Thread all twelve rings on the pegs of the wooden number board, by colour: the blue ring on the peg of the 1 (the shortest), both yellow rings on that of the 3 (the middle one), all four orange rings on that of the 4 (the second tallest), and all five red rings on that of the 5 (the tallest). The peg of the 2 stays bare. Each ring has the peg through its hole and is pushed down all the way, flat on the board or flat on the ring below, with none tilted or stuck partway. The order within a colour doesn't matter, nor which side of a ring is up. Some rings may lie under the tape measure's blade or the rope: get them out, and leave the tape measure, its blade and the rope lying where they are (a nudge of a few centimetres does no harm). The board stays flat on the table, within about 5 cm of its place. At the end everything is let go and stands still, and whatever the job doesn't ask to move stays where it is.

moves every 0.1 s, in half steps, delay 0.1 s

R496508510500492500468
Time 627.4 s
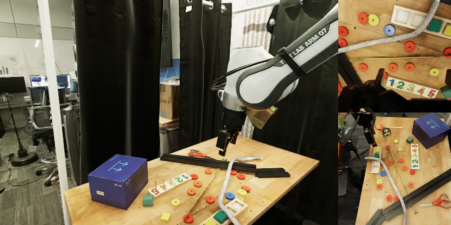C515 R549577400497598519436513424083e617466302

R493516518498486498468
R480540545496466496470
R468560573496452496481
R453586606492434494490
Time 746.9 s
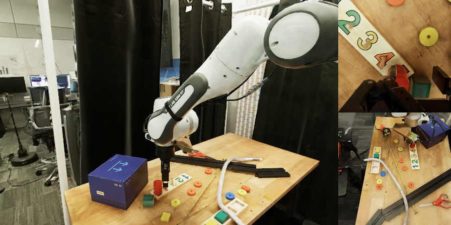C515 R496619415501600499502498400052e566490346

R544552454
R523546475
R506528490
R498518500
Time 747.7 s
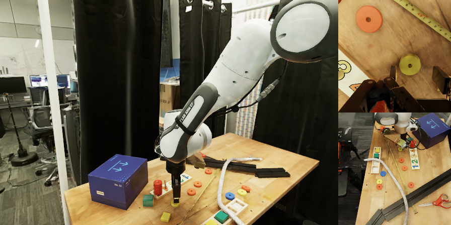C515 R504629407501600499502499400052e567488344

R496502504
R496502504
R496502502
hold
hold
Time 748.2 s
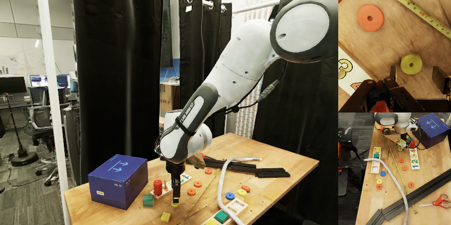C515 R503629407500600500502500400052e567488344

hold
hold
hold
hold
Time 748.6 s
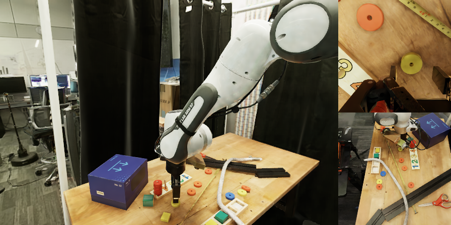C515 R503629407500600500502500400052e567488344

hold
hold
hold
hold
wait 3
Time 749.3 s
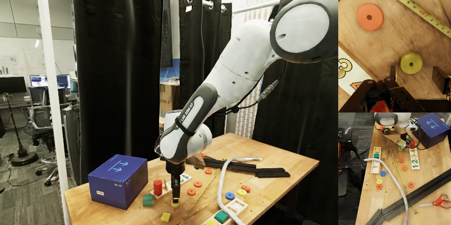C515 R503629407500600500502500400052e566488345

hold
R500510500
R500520500
R500530500
R500536502
R498532502
R496526502
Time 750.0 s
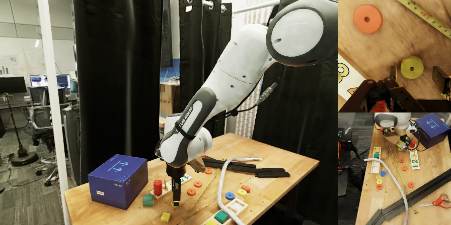C515 R504633407500600500502500400052e565490345

R494514502
R492506504
R492500504
R492500504
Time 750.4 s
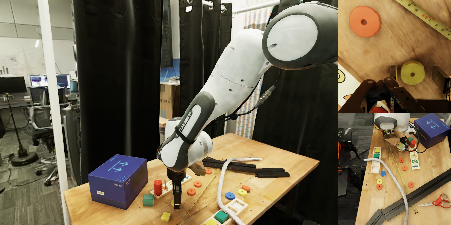C515 R504636407500600500502500400052e564491346

R492500504
R492500504
R492500504500498500476
R494500502500498500476
R496504500500498500479
R498506498500498500489
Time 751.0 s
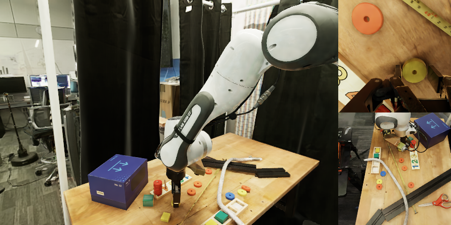C515 R503635407500600500503500400035e564491346

R500506498498500500493
R500506498498500500493
R500506498498500500493
R500506498
R502506498
R502506498
R502506498
R502506498
R502504498
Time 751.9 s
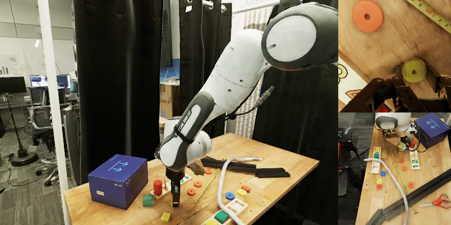C515 R503635407499600500503500400035e564491346

R502504498
R502504498
R502490496
R502476496
R504434496
R506394494
R507374510
R511366527
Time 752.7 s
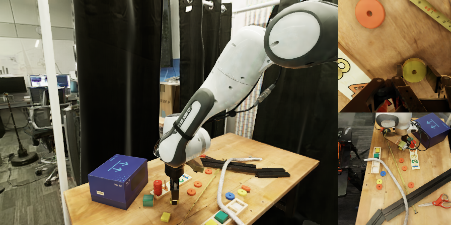C515 R502631408499600499503499400035e566490346

R514396577
R514430619
R513474635
R509508635
